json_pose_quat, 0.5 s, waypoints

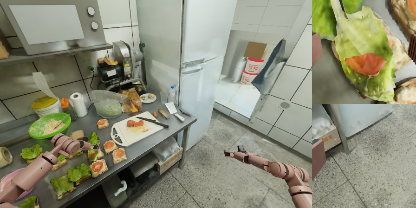R 570 -463 85, 73 -1 -68, 1 -100 2, 81. L 604 429 72, 50 0 -87, -1 -100 -1, 76. Base. Camera 54 -1 818, 82 1 -58, 0 -100 -1
{"right": {"position": [0.570, -0.463, 0.085], "rotation": [0.009, 0.918, 0.009, 0.397], "gripper": 0.081}, "left": {"position": [0.604, 0.429, 0.072], "rotation": [0.003, -0.966, 0.004, -0.258], "gripper": 0.076}, "base": [0.000, 0.000, 0.000]}

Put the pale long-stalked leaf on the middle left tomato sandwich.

{"right": {"position": [0.570, -0.463, 0.084]}, "left": {"position": [0.601, 0.428, 0.101], "rotation": [0.002, -0.967, 0.002, -0.256], "gripper": 0.081}}
